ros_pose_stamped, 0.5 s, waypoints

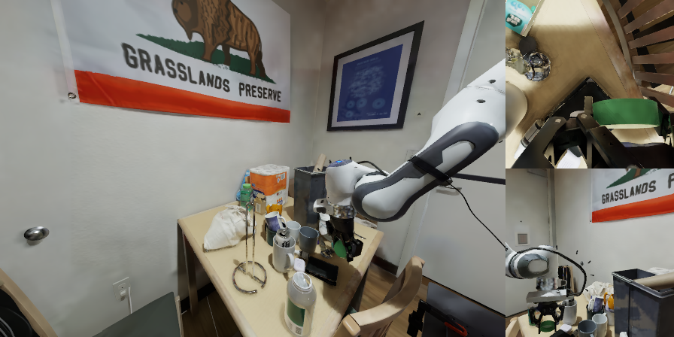R 414 22 120, -10 -16 -98, -90 44 2, 58. Camera 259 574 533, 77 -60 -21, -62 -79 1
pose: {position: {x: 0.4135, y: 0.0220, z: 0.1196}, orientation: {x: 0.526, y: -0.845, z: 0.042, w: 0.087}}
gripper: {position: 0.0580}

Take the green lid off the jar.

pose: {position: {x: 0.4202, y: -0.0647, z: 0.0696}, orientation: {x: 0.483, y: -0.824, z: 0.146, w: 0.257}}
gripper: {position: 0.0452}
